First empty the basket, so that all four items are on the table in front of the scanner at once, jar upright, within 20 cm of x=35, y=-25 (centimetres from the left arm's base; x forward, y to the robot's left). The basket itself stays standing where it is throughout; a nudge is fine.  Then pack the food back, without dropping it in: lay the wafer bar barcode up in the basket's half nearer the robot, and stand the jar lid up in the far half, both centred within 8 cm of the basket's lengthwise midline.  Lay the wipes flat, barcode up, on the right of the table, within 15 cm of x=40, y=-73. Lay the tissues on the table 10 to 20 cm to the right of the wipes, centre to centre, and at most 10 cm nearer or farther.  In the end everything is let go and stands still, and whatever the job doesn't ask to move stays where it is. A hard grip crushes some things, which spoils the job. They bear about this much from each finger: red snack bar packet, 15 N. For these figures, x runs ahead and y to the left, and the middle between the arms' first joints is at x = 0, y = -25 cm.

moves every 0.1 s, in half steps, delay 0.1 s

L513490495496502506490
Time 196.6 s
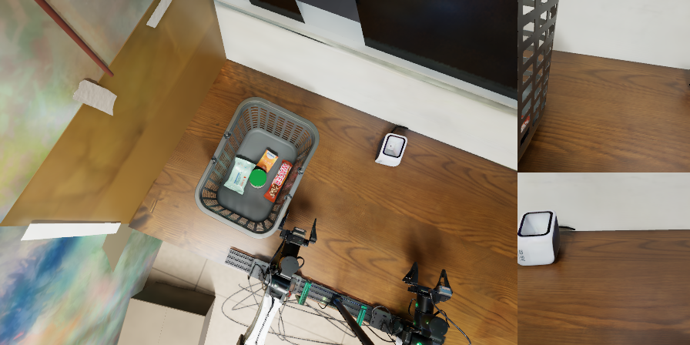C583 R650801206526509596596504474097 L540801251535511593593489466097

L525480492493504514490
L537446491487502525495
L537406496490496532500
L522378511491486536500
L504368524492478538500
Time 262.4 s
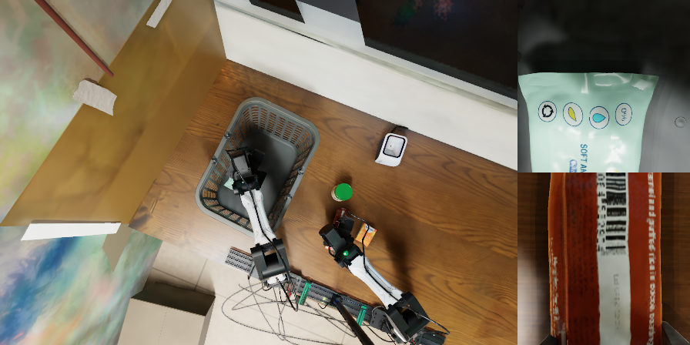C583 R580847233512594531595498468039 L490823295499593536591516461090

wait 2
L494508502
L491516504
L483534505499498503500
L479550502499498503500
L484540498
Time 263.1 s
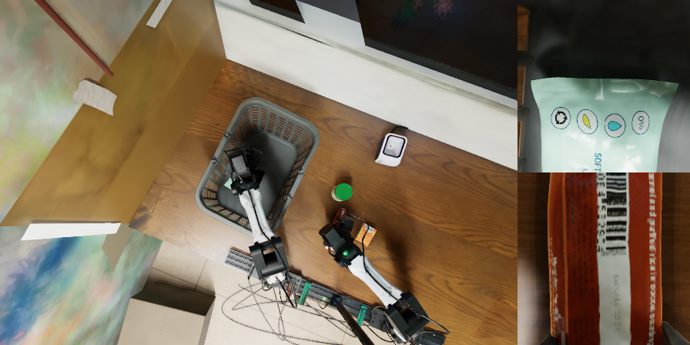C583 R580847233512594531595498468039 L488826297498592538591518463090

L491540493
L497534497499500503500
L499538498
L501536493
L502530495
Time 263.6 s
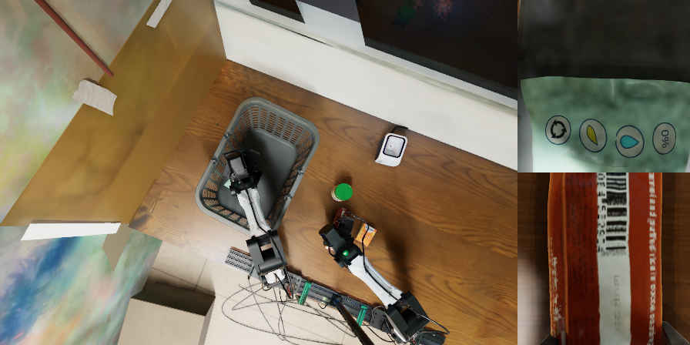C583 R580847233512594531595498468039 L486833297496592538591518464090

L502524495
L501522497
L503524497
L503524497
L502520495
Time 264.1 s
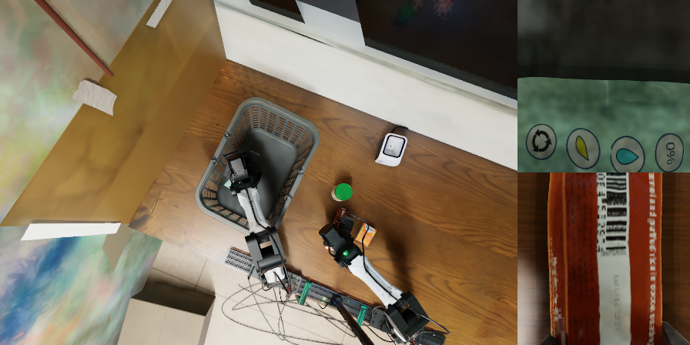C583 R580847233512594531595498468039 L486837297496592538591519464090

L502512495496502502495
L503508497498502501495
L501506497498502501492
L503506497498502501492
L504504498498502501492
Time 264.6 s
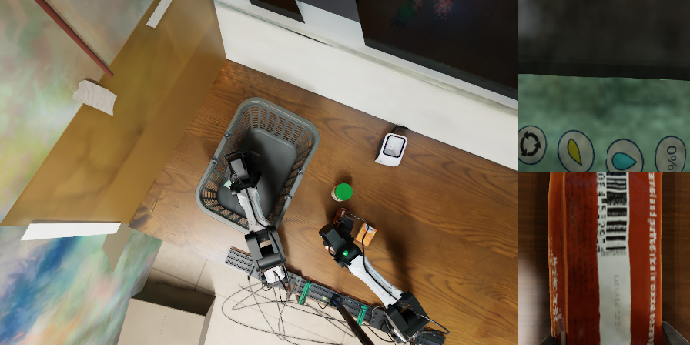C583 R580847233512594531595498468039 L486838297496593538591519464080

L504504498498502501492
L504504498497502499492
L504504498497502499492
L504504498497500499492
L502502499497500499492
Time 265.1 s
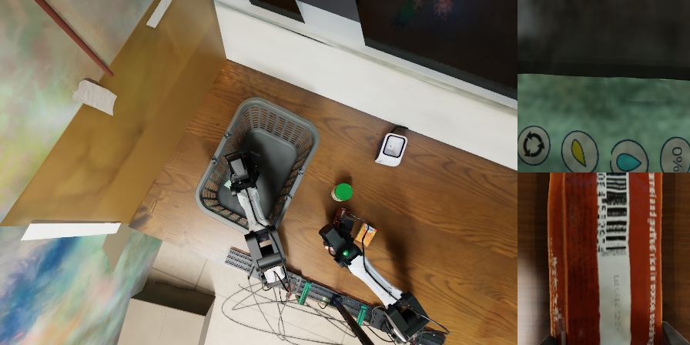C583 R580847233512594531595498468039 L486838296496593537591519463067

L502502499499500498492
L503502501499500498495
L502502499500500500495
L502502499500500500506
hold
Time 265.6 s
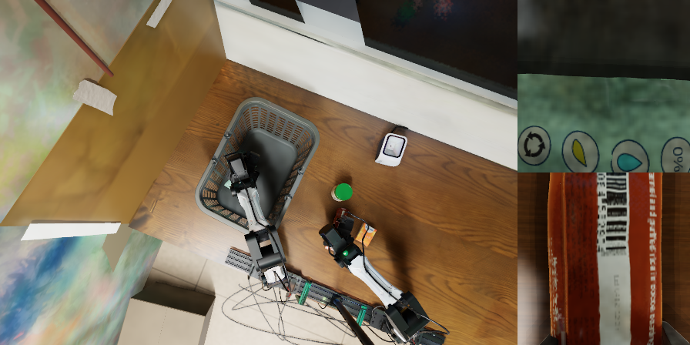C583 R580847233512594531595498468039 L486838296496593537591519463067

hold
hold
R500500500500500500525 L502502499500500500490
R500500500500500500525
R500500500501500502513
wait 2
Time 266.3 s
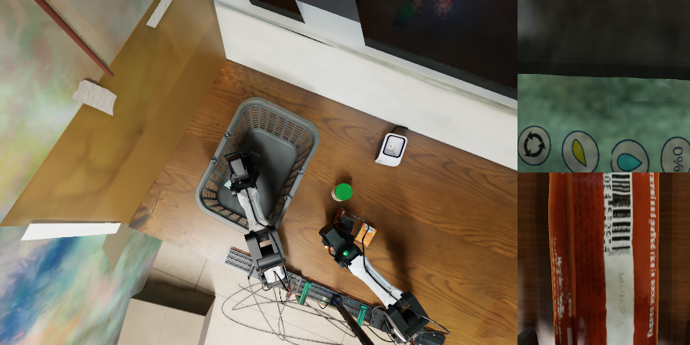C583 R580847233513594531595498468063 L486838296496593537591519463067

hold
R499490498 L505478496
R501480497 L508452494
R500468500 L514422497
R499454503 L515394505506498500490
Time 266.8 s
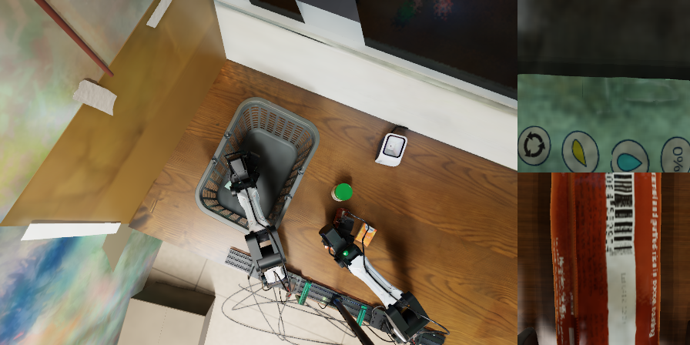C583 R580847232512595530595498468063 L487838292498595530591514462067

R496444506 L515366522517498499490
R490444517508500503500 L505370539526498505490
R487420525513500505500 L513350536528498499490
R484394530516500507500 L527336523526498494490
R483400533518500508500 L523358525526498494490
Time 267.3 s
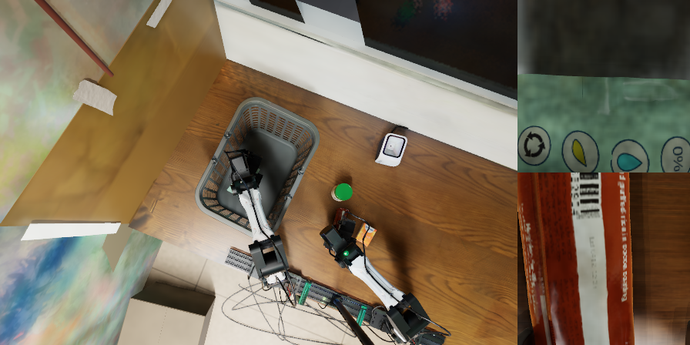C583 R582844228516596522595492469063 L490824290500596527592510463067

R484390539521502515500 L532342530533498491490
R492388534520502518500 L543336519528498484490
R492404529517502515534 L537362517527498487490
R498408533518502518534 L537362522531498487490
R504414531518504518516 L541368511528498484490
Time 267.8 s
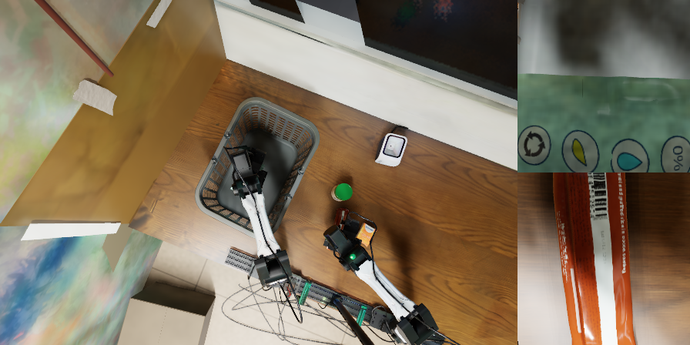C583 R581833230510596525595498468096 L495806291506594533594507466067

R510412529517504521500 L547362509527498482490
R507424523516502517500 L539376512527500487490
R508432520516502517500 L544374508529500486490
R511438517514502518500 L550374501527500482490
R517436515514502518500 L557364496528498480490
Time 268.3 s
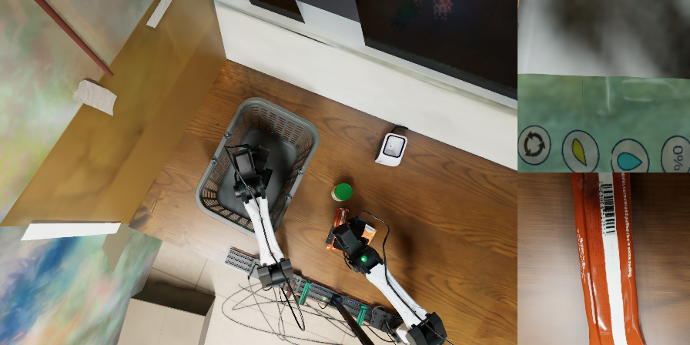C583 R582825232500596529594510467096 L501794290513592536595499468067

R514442514512502514500 L548376500528500484490
R512444513513502516500 L552378496527500482490
R513446512513502516500 L560380488526500479490
R520442511514504518500 L569374484527498476490
R513446512515502515500 L557386487527498480490
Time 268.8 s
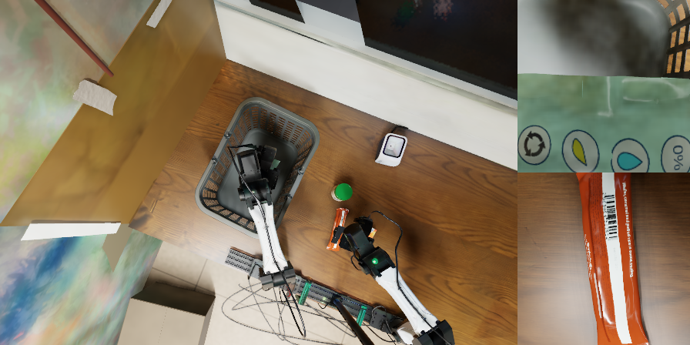C583 R585820233492595531592519465096 L509781290522589540595490469067

R515444509516502517500 L562388483525498477490
R516444508515502520500 L571392477522500474490
R519444509514504518500 L569400478521500476490
R520438511515504522500 L574400474522500474490
R519436509516502524500 L576400469518500471490
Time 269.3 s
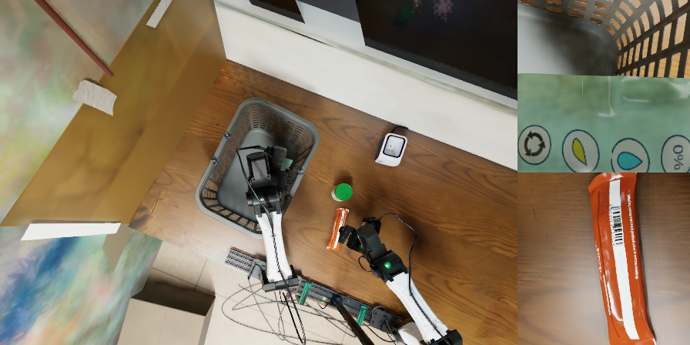C583 R587815234482592535588531464096 L519772288531584544594481471067

R525434507518502527500 L585404465517500467490
R523430508518502527500 L591406463516502465490
R522432506518502527500 L594414459513502462490
R519434505518502529500 L594422459510502461490
R521436504518502529500 L593434457507502460490
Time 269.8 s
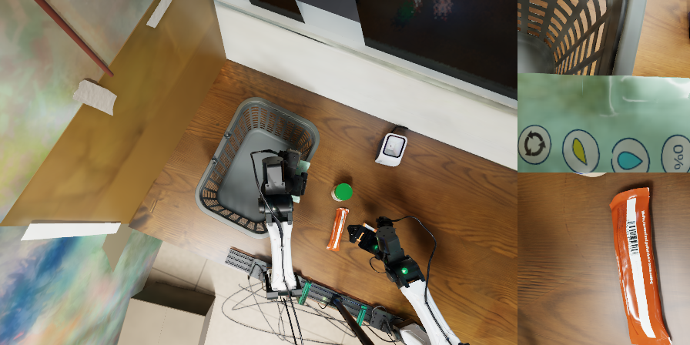C583 R592807236469585543580548464096 L534763284545577545589465470067

R522436502518500529500 L592446456503502460490
R520434502520500527500 L591452452498504460490
R520436501520500527500 L590454450497504460490
R520436501520500527500 L590456450497506460490
R522436500518500527500 L589456448494506459490
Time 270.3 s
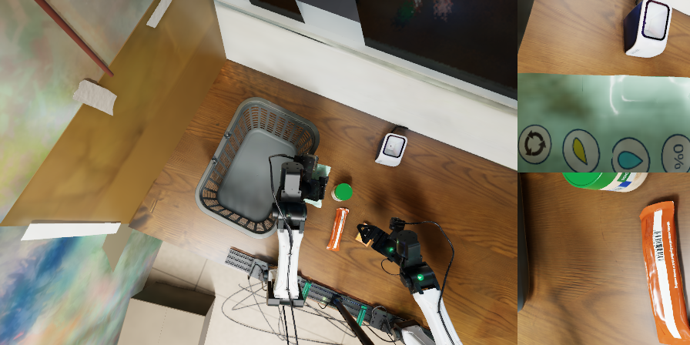C583 R597800237456574550569564467096 L551762279560568541580447471067

R521436498518502529500 L588460446492508460490
R521436498518502529500 L586462447490508459490
R520436496518502529500 L586464445488508460490
R522436495518502529500 L583464444488510460490
R522438495517500530500 L581466440487510462490
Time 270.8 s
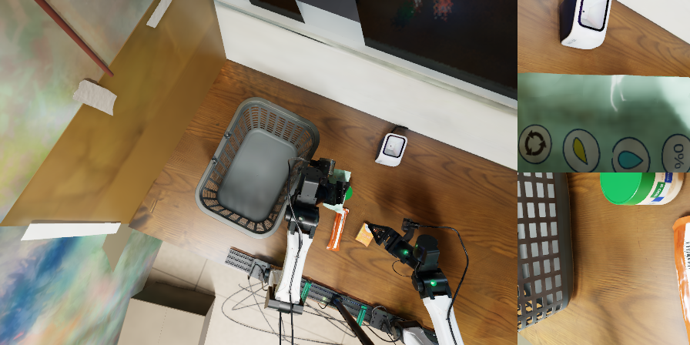C583 R602793238445561558556578472096 L568763274575557534566430473067

R521438493517500530500 L580466441485512463490
R521436493517500530500 L579468439483512464490
R522436491517500530500 L575468441482512462490
R522434491517500530500 L574470439481514465490
R523436488516498528500 L573470440479514465490
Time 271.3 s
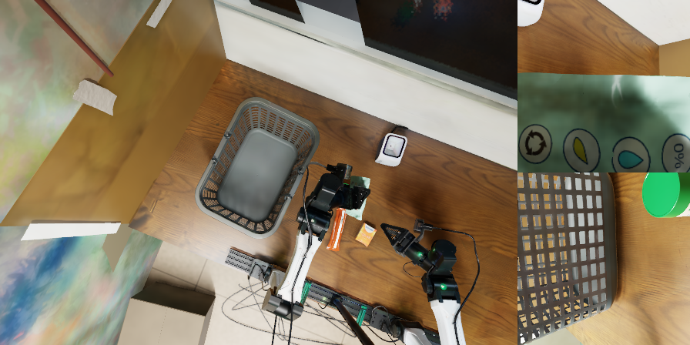C583 R608785239437544564540589479096 L585766268586545523550416478067

R523436488514498529500 L573470440479516465490
R525434487514498529500 L569472441477516466490
R526432485514496529500 L568476440474516469490
R528434484514496529500 L565480443475516471490
R517446482511496521500 L544482456478512479490
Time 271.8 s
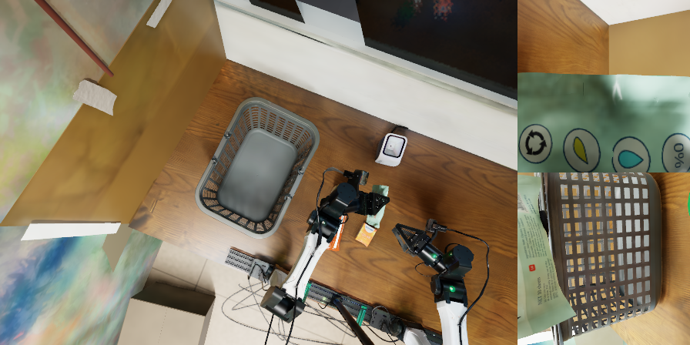C583 R614777240431526567524596487096 L601766261595529512530406483066

R512452482506496519500 L539488462478512483490
R513452484507496517500 L536484466482512483490
R518450486509498516500 L537482463486512482490
R516458487507498512500 L529482466488512486490
R512464487505498511500 L525482470490510487490
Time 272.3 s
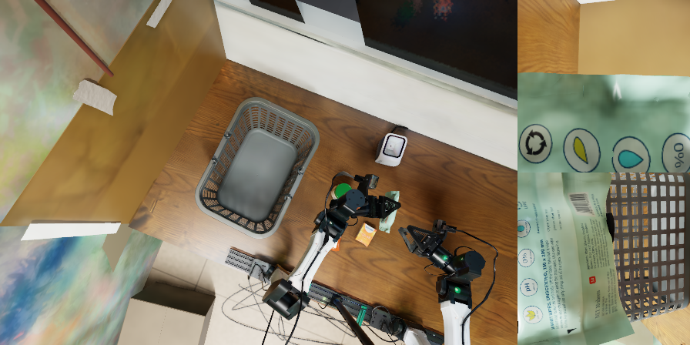C583 R618771239427516567514599491096 L609769257598521505522403493066

R511466489506498508500 L520478475493510488490
R511470489505498507500 L517478473494508490490
R511472491503500507500 L515478474496508491490
R512474493505500507500 L515476474498508490490
R510474494504500505500 L515476479498508490490
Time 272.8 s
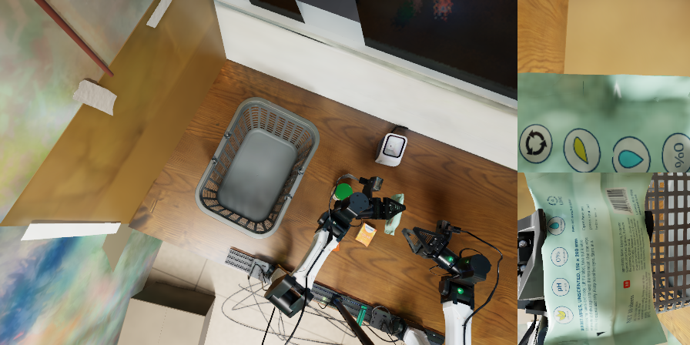C583 R619767238426511566509599494096 L613769255598517502517402497066

R510480494 L511478480498508490490
R507482497 L508478482499506492490
R507482497 L503476481500506494490
R506484500 L501472482502506495490
R506484500 L500470485504506494490
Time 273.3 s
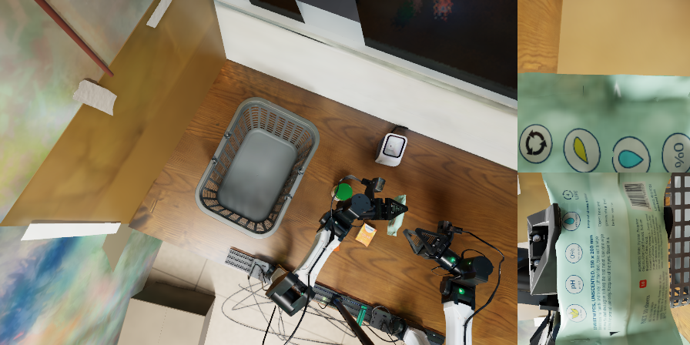C583 R620767238425510565507600493096 L615770254599516500516401500066

R506484500 L500470485506506493490
R506484500 L500470485506506493490
R504484500 L501472487504504494490
R504484500 L498472490504504494490
R502484499 L497474493504502494490
R502484499 L498476494507502495490
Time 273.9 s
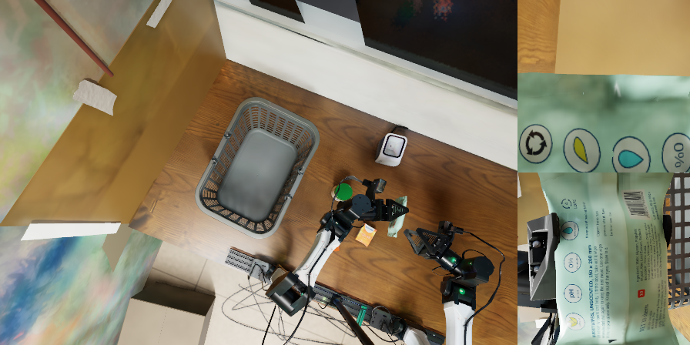C583 R621767238425510566507600493096 L615770253599515498515401500066

R500484500 L497478497505500496490
R500486500 L497484499
R500488500 L500488500
R500494500 L501492502
L502494504
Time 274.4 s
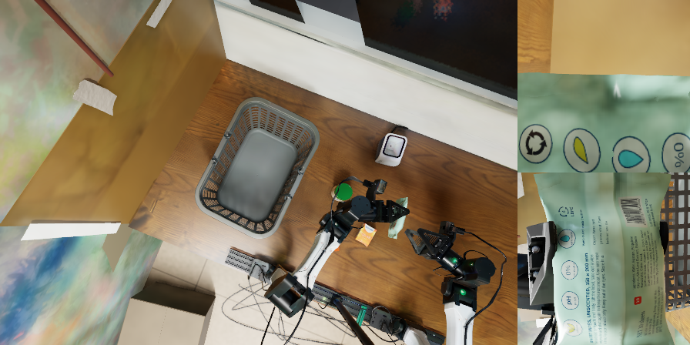C583 R621765238425509566507600494096 L615768252599514498514401498066

L501494502
L501496502
hold
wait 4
R487500505503500501495
R473500509503500501495
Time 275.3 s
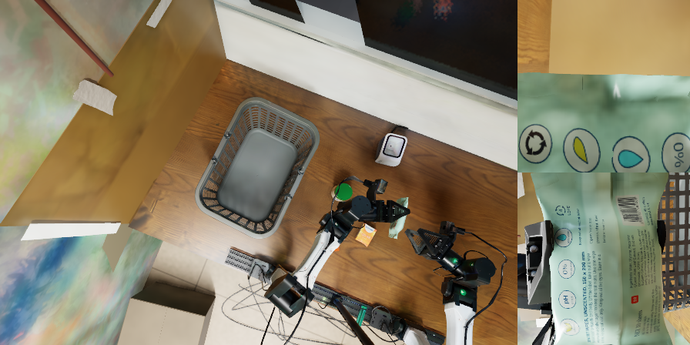C583 R621764238425509566508600496094 L615767252599513498513401498066

R460506514501500502495
R455514516
R459520517496502502500
R470524517494504500500
R476526516494504500500
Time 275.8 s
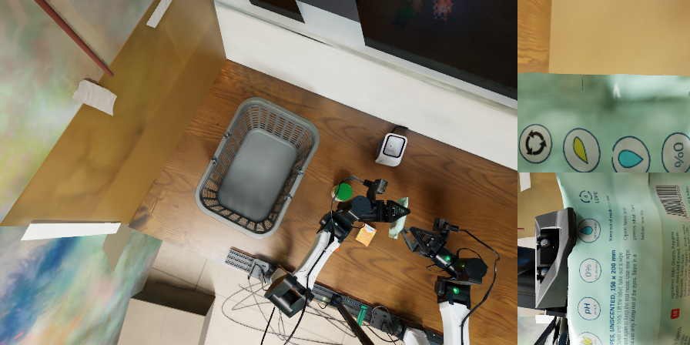C583 R613762240425506565509600500090 L615767252599513498513401498066

R480528515494502500500
R480528515494502502500
R482528514493502503500
R480532515490500502500
R477536514490500502500
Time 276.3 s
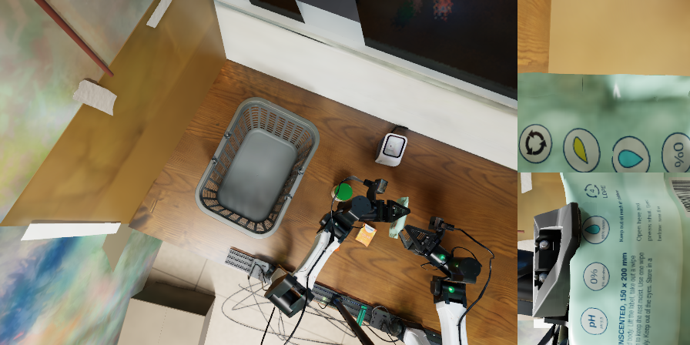C583 R610761242426506567509600501090 L615766252599513499513401497066

R479534511490498502500
R480532508492496501495 L499504498
R483532505492496501495 L500504496
R482530503492494501492 L502504495
R482528503493494503492 L501504493
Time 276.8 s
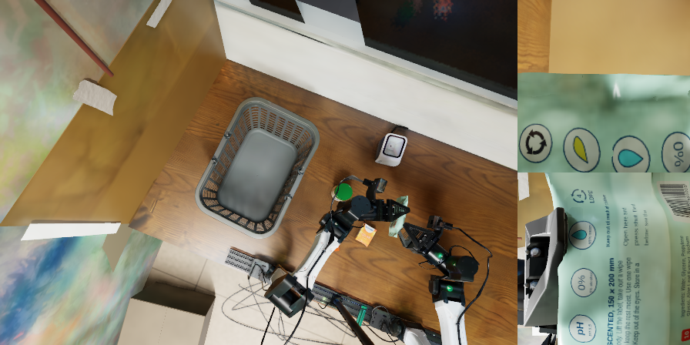C583 R610762243427507568509600500083 L615766253599513500513401497066

R481528501493494503492 L502506495
R483524501494496502492 L501506493
R485522500494496500492 L503506492
R485520500496496500492 L503506492
R487518499496494502492 L503508492
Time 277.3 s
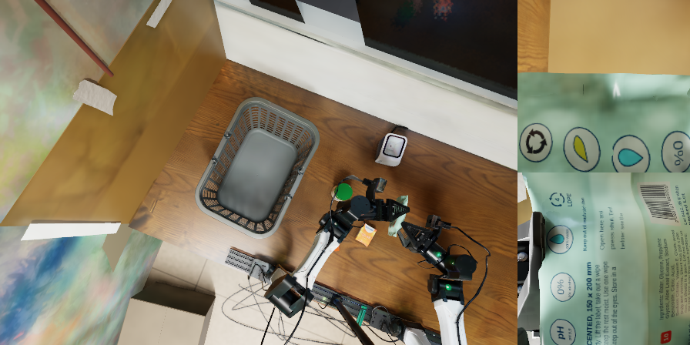C583 R609764243428508569508600498068 L614766253599512500513401497066

R487516499498494501492 L503508492
R486516497498494501492 L503512492
R486514497498494501492 L503512492
R486514497498494501492 L503512490
R486512497498494501495 L503512490496504502490
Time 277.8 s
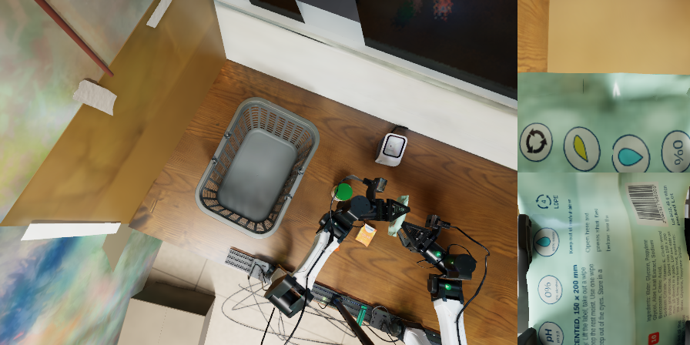C583 R609764244428508569509600498060 L614765254599512501512401496066

R486512497498494501495 L503512490496504502490
R488514496496494502506 L503512490494504502490
R488514496496494502500 L503512490494504502490
R488512496496494502500 L503512490494504502490
R488514496496494502500 L503512490494504502490
R488512496496494502500 L503512490494504502490
R488512496496494502500 L503512490494504502490
R488512496496494502500 L503512490494504502490
R488512496496494502500 L503512490494504502490
R488512496496494502490 L503512490494504502525
R488512496496494502490 L503512490494504502525
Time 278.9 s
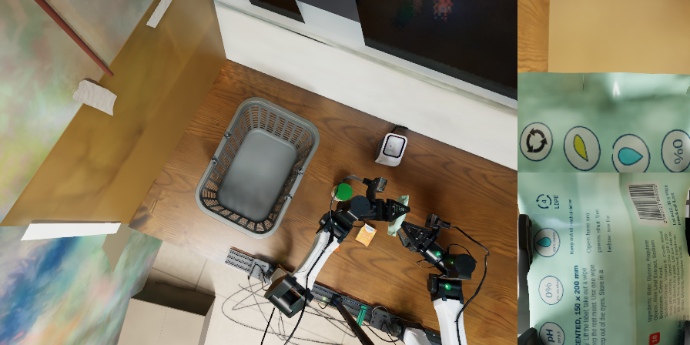C583 R609764244427507568509600499056 L614765253599512500512401495075

R492514497496496500460 L503512492494504502515
R507514501496502500460 L498512505
R507510501497502499468 L497512508
R500500500500500500486 L500500500500500500500
R500500500
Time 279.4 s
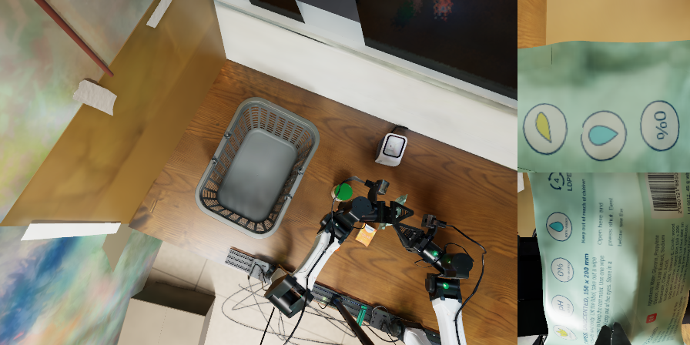C583 R606764243425508566508600498000 L615765251599512497512401496090

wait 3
L499504503
L499508503
L499510503500500500495
L499512503500500500495
L499510503500500500492
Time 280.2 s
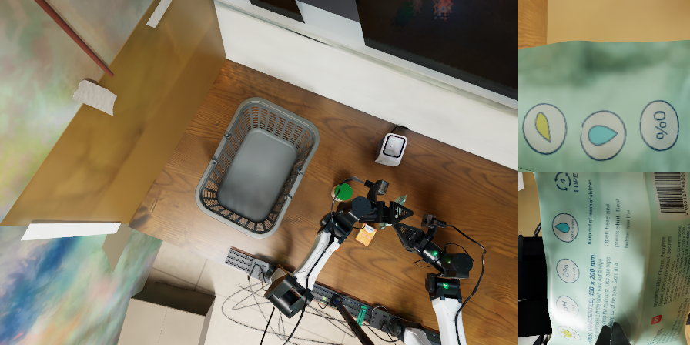C583 R606764243425508566508600498000 L615766251599512496512401497086

L499508503500498500492
L500506504500498500492
L500504504502498499494
L500502504
L500502504
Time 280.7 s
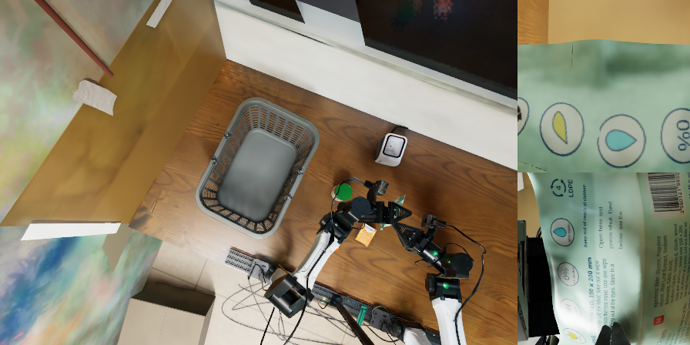C583 R606764243425508566508600498000 L615767251599512496512401497079

L500502504
L500502504500498500507
L500502504
L500502504
L500502504
L500502504
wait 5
R511500495500500500506
R525502492501502502500
R543504482500500504500
